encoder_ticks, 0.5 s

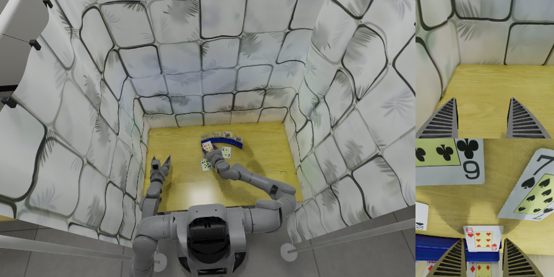R joints -45 -43 -63 -111 -113 23 46, 578 -26 26, 76 24 -61, -30 95 0, 67. L joints 104 16 -6 -140 -24 45 12, 493 273 101, 86 0 -50, 1 -100 1, 89. Camera -147 -12 1447, 49 -1 -87, -6 -100 -3
1541,1564,1330,785,768,2305,2574,67,3231,2229,1977,457,1779,2562,2182,89

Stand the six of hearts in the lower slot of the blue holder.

1598,1607,1351,824,873,2409,2613,70,3231,2229,1977,457,1779,2562,2182,90
